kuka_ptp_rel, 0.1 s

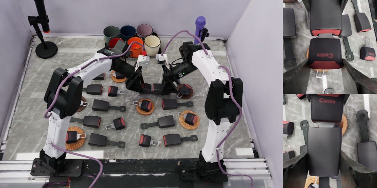R joints 12 117 98 -77 -51 -69, 337 -125 141, -21 75 -63, 94 -2 -34, 49. L joints -30 123 99 -41 61 37, 341 -35 135, -25 -86 -44, -92 8 37, 51. Camera -165 12 963, 49 -4 -87, 2 -100 6

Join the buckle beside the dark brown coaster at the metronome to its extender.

R: PTP_REL {A1 -0.62, A2 1.52, A3 1.67, A4 0.24, A5 0.00, A6 -1.32}
R: GRIP(5.4)
L: PTP_REL {A1 0.00, A2 1.80, A3 2.51, A4 -0.33, A5 -0.80, A6 0.72}
L: GRIP(9.0)
